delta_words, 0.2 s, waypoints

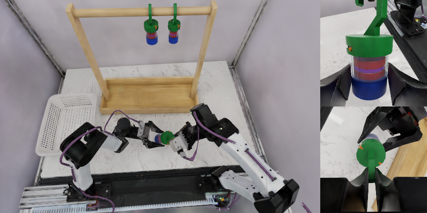R 59 757 287, -74 67 -1, -46 -50 74, 10. L 1 849 310, 99 0 -17, -17 10 -98, 56. Camera 965, -1 87 50, 100 1 0

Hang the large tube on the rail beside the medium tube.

R left 1 up 1 tipaway 0 open 24 L right 0 tipaway 0 close 40
